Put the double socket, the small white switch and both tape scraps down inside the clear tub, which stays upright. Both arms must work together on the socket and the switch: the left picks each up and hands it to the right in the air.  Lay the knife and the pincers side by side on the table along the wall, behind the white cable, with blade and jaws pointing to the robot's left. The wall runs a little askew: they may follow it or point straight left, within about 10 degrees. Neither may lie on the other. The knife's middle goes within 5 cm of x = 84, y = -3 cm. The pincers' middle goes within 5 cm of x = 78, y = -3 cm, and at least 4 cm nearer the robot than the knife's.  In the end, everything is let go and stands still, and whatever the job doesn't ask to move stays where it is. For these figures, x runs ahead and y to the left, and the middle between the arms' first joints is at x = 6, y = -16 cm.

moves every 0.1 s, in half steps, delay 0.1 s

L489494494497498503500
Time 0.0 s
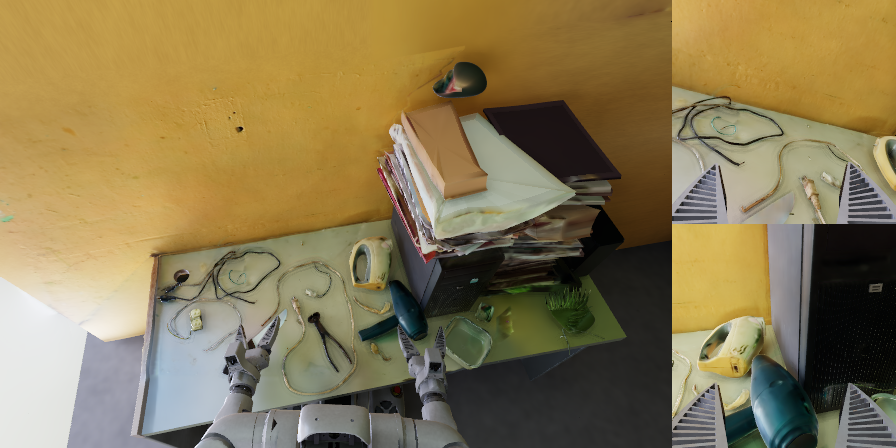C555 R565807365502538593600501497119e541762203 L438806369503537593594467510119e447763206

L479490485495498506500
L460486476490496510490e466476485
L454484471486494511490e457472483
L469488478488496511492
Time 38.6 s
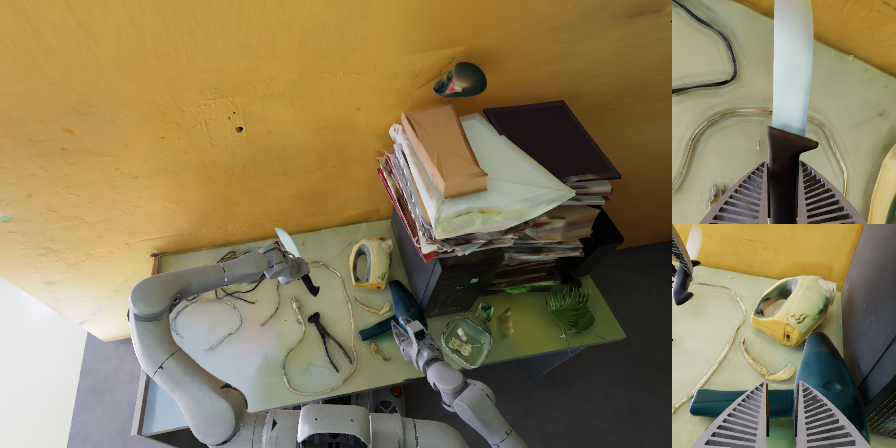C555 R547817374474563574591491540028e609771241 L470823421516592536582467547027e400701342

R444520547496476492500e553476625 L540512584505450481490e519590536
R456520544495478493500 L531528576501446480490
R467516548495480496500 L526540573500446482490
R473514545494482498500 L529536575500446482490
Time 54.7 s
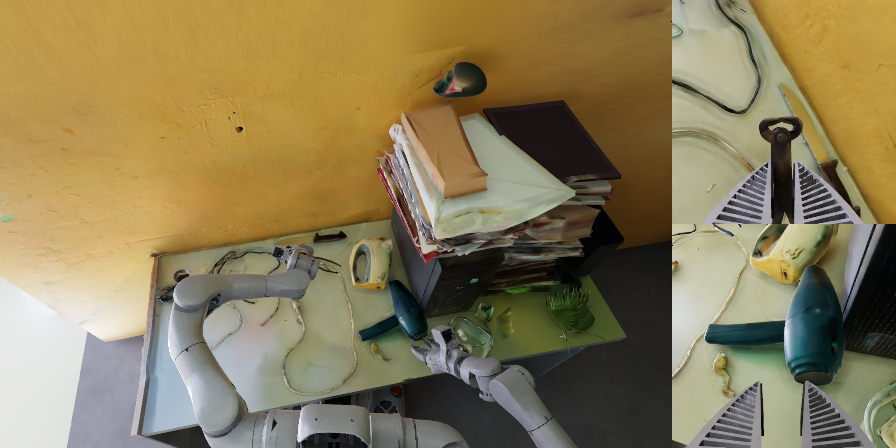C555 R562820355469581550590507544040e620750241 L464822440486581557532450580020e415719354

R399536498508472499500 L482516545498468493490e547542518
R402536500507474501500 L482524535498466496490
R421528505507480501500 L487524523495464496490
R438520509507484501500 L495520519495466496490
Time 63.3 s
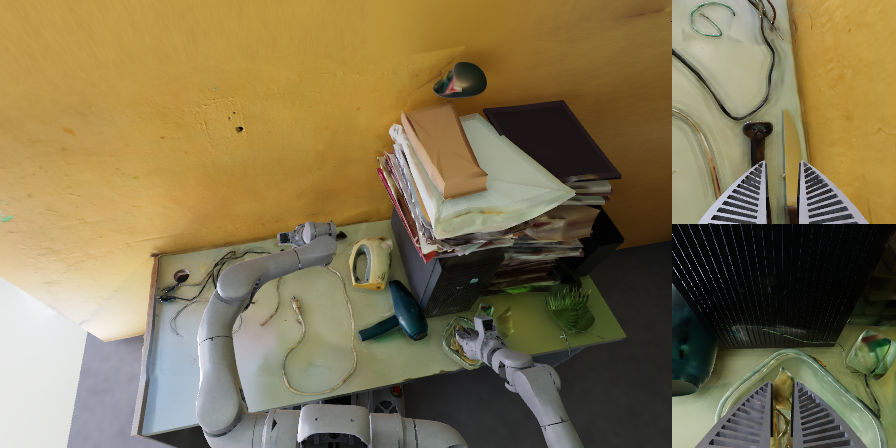C555 R603827368490581558599501516019e617756240 L460817450469585543493453588031e438719359

R500532503
R499520504
R497514503
R499508502498500499518
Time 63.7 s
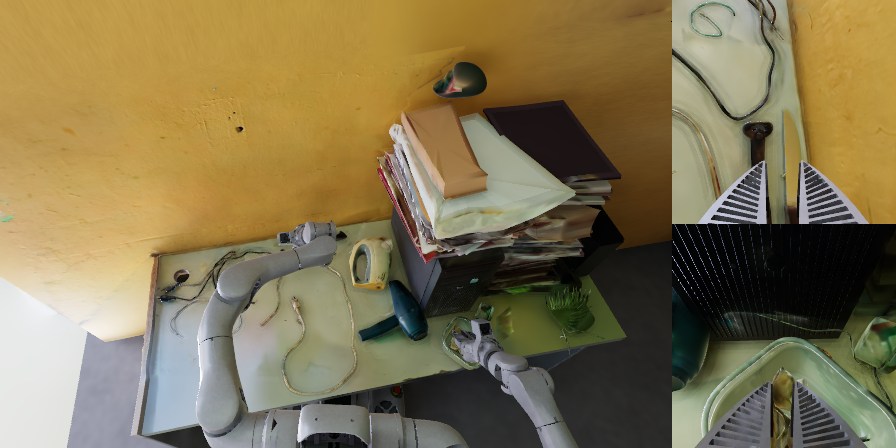C555 R603833369490580559599501516019e616757239 L460817450469585543493453588031e438719359

R500506497497500500518
R498504496499500502516
R495502496
R497502497
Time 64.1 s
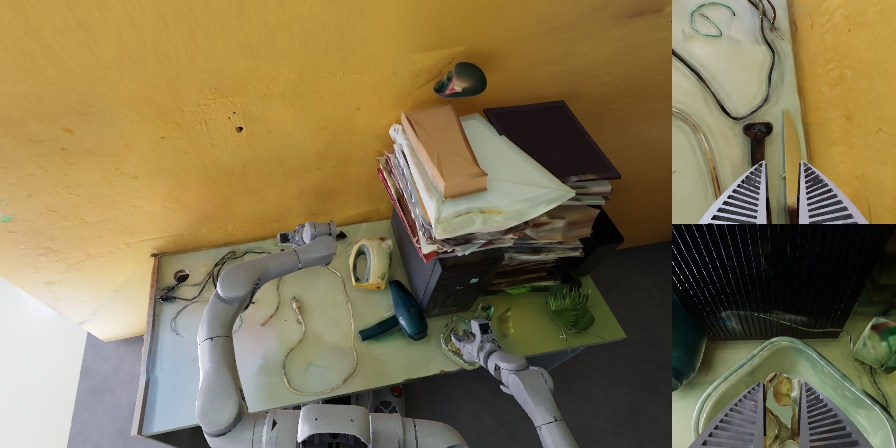C555 R603833369490580558599501516034e617757240 L460817450469585543493453588031e438719359

R497502497
hold
hold
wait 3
R498488499
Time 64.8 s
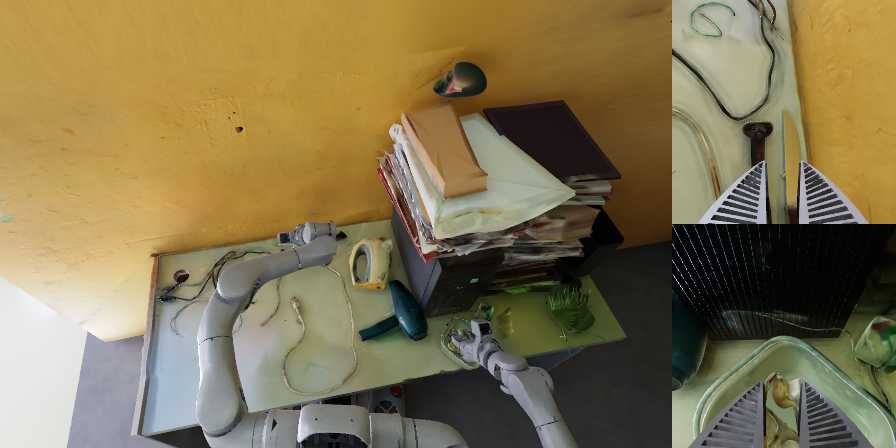C555 R603833369490580558599501516034e616757239 L460817450469585543493453588031e438719359

R500474497
R503440497
R504418495
R507420482
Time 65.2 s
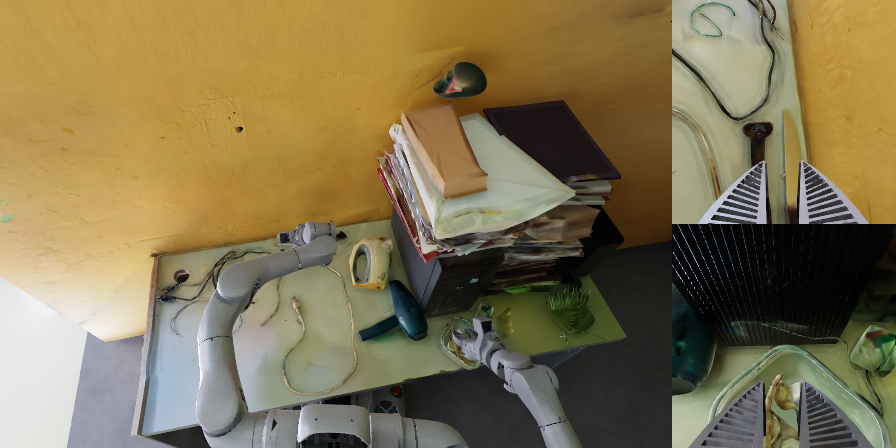C555 R603825368489581558599502516034e617756239 L460817450469585543493453588031e438719359

R509428474
R506454474e502470481
R505474478e504464480
R500492487
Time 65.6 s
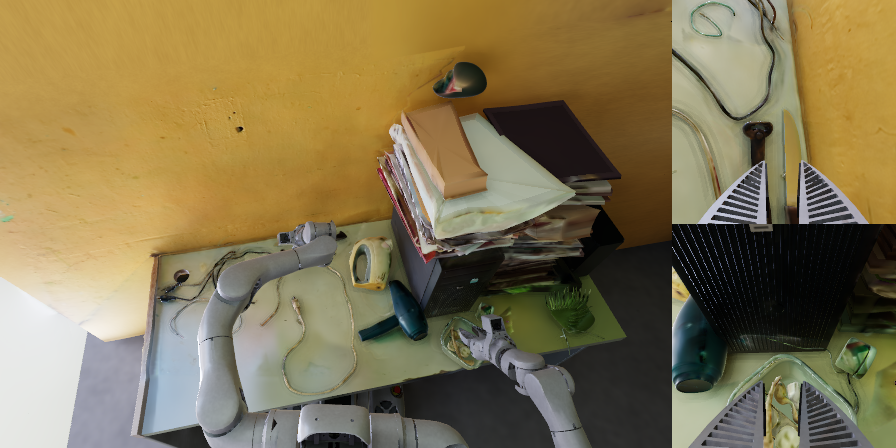C555 R604813363490581558599501516034e618753238 L460817450469585543493453588031e438719359

R500496497
R499494504
R501494506
R501494506
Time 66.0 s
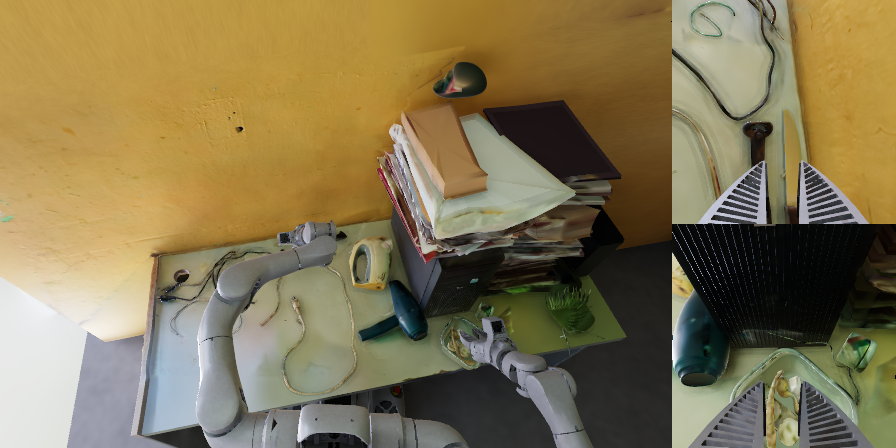C555 R604813362489581557599502516034e618750236 L460817450469585543493453588031e438719359

R502494507
R502494504
R502496501
hold
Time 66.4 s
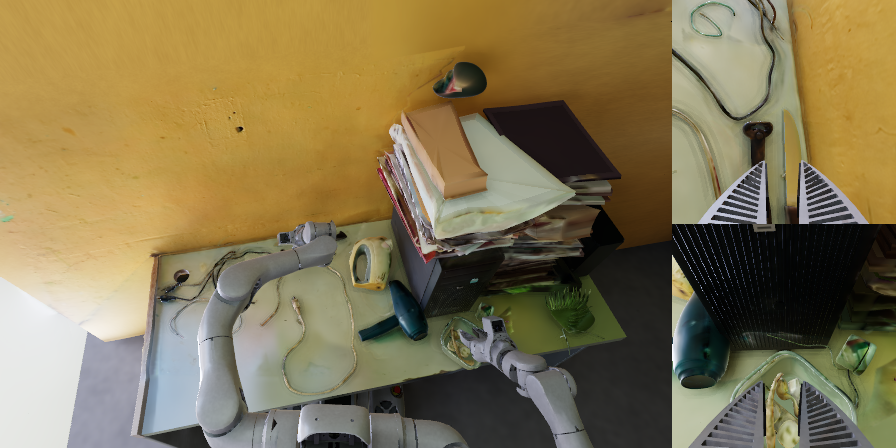C555 R604812362489581558599501516034e618750236 L460817450469585543493453588031e438719359

hold
hold
hold
hold
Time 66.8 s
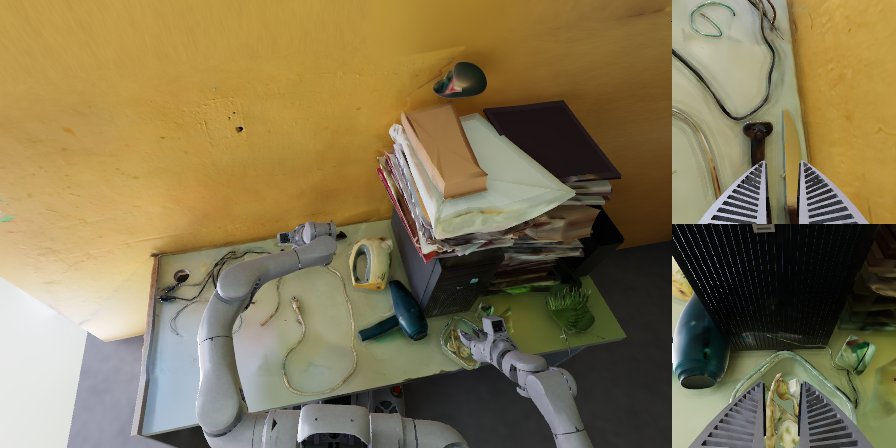C555 R604812362489581558599501516034e618750236 L460817450469585543493453588031e438719359

hold
hold
hold
hold
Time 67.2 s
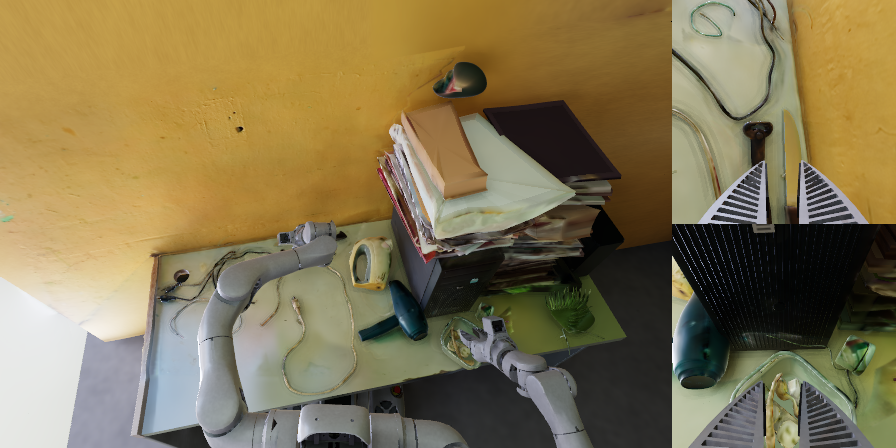C555 R604812362489581558599501516034e618750236 L460817450469585543493453588031e438719359

hold
hold
hold
hold
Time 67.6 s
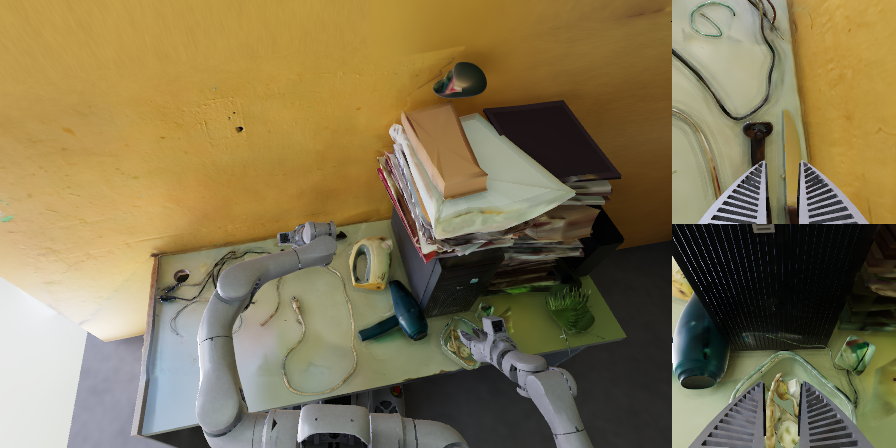C555 R604812362489581558599501516034e618750236 L460817450469585543493453588031e438719359

done
